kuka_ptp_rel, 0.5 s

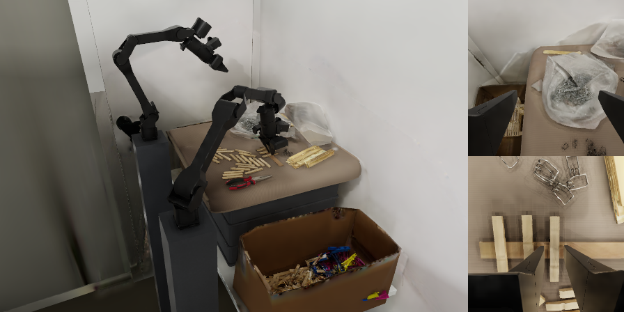R joints 34 139 121 -64 6 32, 427 -45 20, 16 -1 -99, 3 -100 1, 20. L joints -1 70 75 -44 -1 0, 354 307 284, 77 0 -64, -1 -100 -1, 86. Camera -164 -1051 632, 34 81 -48, 92 -39 1

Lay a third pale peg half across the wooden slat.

R: PTP_REL {A1 1.40, A2 -9.89, A3 0.86, A4 -10.90, A5 0.18, A6 1.36}
R: GRIP(20.0)
